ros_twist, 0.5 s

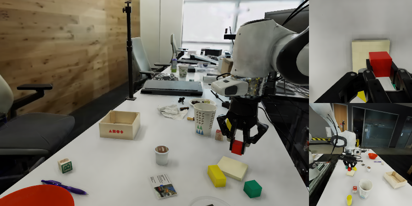R 359 0 73, -2 -1 -100, -94 35 1, 29. Camera 448 577 400, 26 -90 -34, -96 -28 1

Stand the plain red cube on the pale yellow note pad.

twist: {linear: {x: 0.000, y: 0.001, z: 0.000}, angular: {x: 0.00, y: 0.00, z: 0.00}}
gripper: {position: 0.000}
